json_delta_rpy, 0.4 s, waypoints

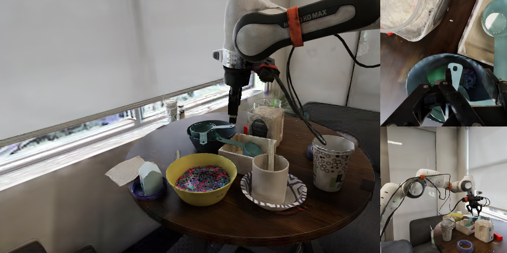R 735 36 127, 16 -10 -98, -50 85 -17, 46. Camera 292 618 401, 69 -62 -38, -69 -72 -7

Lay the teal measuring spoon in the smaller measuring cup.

{"arm": {"position": {"x": -47.0, "y": 26.8, "z": 10.6}, "rotation": {"roll": 5.5, "pitch": 9.4, "yaw": 6.8}}}
